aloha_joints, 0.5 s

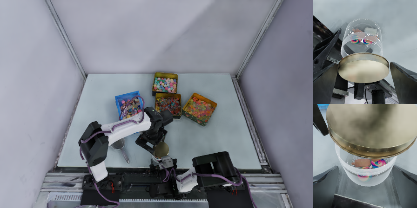R joints 99 111 37 18 80 58, 115 15 27, 96 24 -15, 24 -97 -3, 84. L joints -54 101 80 -74 -1 -112, 156 31 109, -4 6 -100, 84 -55 -6, 83. Camera -159 30 951, 56 0 -83, 0 -100 0
[-0.950, 1.761, 1.402, -1.296, -0.012, -1.946, 0.98, 1.725, 1.945, 0.648, 0.313, 1.391, 1.007, 1.00]

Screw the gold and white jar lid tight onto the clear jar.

[-0.969, 1.729, 1.356, -1.230, -0.016, -1.959, 0.76, 1.698, 2.005, 0.582, 0.585, 1.416, 0.820, 1.00]
